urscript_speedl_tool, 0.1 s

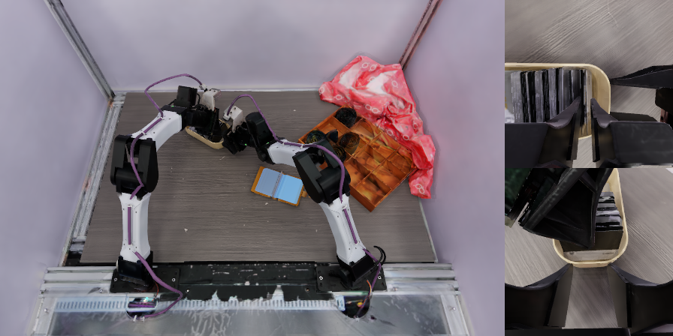R -103 924 642, -76 40 52, 57 1 82, 50. L -140 917 668, 58 70 41, 78 -33 -54, 13. Camera 966, -1 87 49, 100 2 0

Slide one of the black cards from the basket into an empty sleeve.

speedl(in_tool([0.000, 0.000, 0.000, 0.00, 0.00, 0.00]), a=5) # right
rq_move(112) # right
speedl(in_tool([-0.009, 0.000, 0.011, 0.00, 0.00, 0.00]), a=5) # left
rq_move(215) # left
